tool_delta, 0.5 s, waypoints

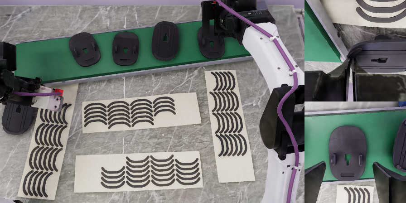R 218 755 562, -6 74 67, 99 -1 10, 79. L -356 808 368, 7 96 28, -18 29 -94, 4. Camera 863, 2 92 39, 100 -2 0

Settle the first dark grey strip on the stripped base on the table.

R500500500500500500499 L500498500501500500513
